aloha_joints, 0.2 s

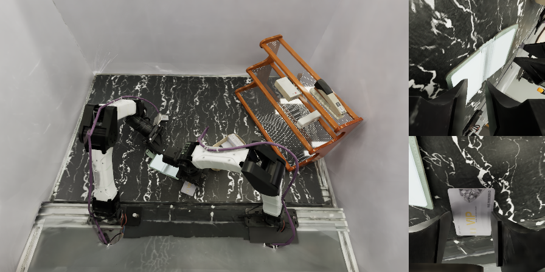R joints 67 108 75 -57 12 90, 135 9 38, 20 -7 -98, -38 -92 -1, 53. L joints -7 126 82 -68 48 26, 277 153 27, -32 -71 -62, -22 -58 78, 22. Camera -179 -40 931, 51 0 -86, 1 -100 1
[-0.120, 2.204, 1.435, -1.187, 0.839, 0.452, 0.24, 1.168, 1.877, 1.312, -0.993, 0.208, 1.567, 0.58]

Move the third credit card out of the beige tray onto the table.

[-0.124, 2.200, 1.441, -1.179, 0.813, 0.453, 0.24, 1.178, 1.904, 1.293, -1.008, 0.240, 1.586, 0.54]
